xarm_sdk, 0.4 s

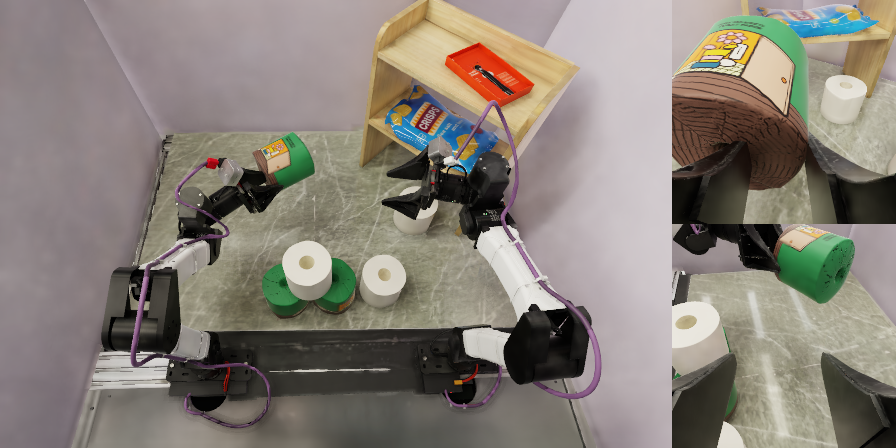R 301 -118 339, 24 97 0, 97 -24 9, 69. L 372 143 272, 55 -82 16, -83 -56 2, 39. Camera -164 27 976, 51 -4 -86, -3 -100 2
right.set_servo_cartesian([301.2, -118.3, 339.1, 89.8, -84.9, 166.3])
right.set_gripper_position(681)
left.set_servo_cartesian([371.8, 142.9, 272.2, 6.0, -80.9, 117.9])
left.set_gripper_position(389)

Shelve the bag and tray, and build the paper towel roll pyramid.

right.set_servo_cartesian([292.1, -107.9, 341.6, 37.9, -85.2, 222.6])
right.set_gripper_position(680)
left.set_servo_cartesian([324.2, 111.0, 305.8, 6.3, -80.2, 107.4])
left.set_gripper_position(214)
